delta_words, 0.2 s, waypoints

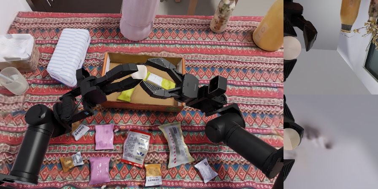R 19 631 366, -91 -37 19, 21 -1 98, 70. L -7 635 366, 91 -31 28, -34 -94 7, 41. Camera 877, 1 91 42, 100 -1 0

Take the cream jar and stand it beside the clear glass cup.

R right 19 down 6 near 4 tipaway 0 open 1 L left 28 down 12 near 6 ccw 1 tipleft 2 close 41
